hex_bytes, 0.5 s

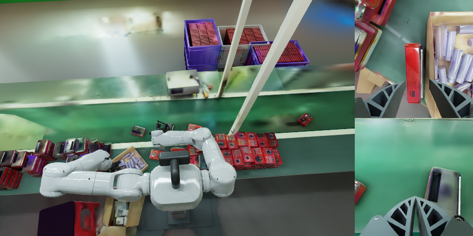R -158 1298 677, -4 76 64, 100 0 7, 0. L -452 1276 348, -1 100 0, 75 0 66, 45. Camera 1378, -1 85 52, 100 2 0

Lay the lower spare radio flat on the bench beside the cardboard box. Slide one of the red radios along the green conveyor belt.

8217FA86D800800800FFF81C7E9854800800800811
